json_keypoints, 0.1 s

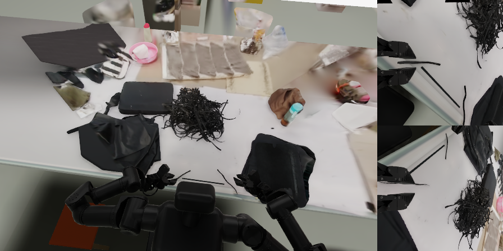R 335 -274 117, 50 50 -71, 71 -71 0, 22. L 302 123 71, 43 -44 -79, -71 -71 1, 22. Camera -130 16 1361, 55 4 -83, 11 -99 3
{"right": {"points": [274.6, -333.6, 201.6, 319.9, -258.8, 116.8, 349.4, -288.4, 116.8]}, "left": {"points": [251.0, 175.9, 165.8, 287.4, 108.8, 71.0, 316.8, 138.2, 70.6]}}

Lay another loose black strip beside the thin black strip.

{"right": {"points": [274.6, -333.9, 201.3, 320.0, -259.0, 116.6, 349.4, -288.5, 116.6]}, "left": {"points": [236.3, 191.1, 198.1, 273.3, 124.4, 103.2, 303.2, 153.9, 103.4]}}
